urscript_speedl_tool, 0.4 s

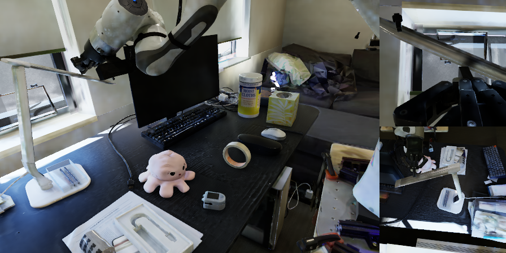R -369 154 789, -69 54 48, -57 0 -82, 0. Camera 496, -2 44 90, 100 5 0

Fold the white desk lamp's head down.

speedl(in_tool([0.093, -0.013, 0.066, 0.00, 0.00, 0.00]), a=5)
rq_move(254)
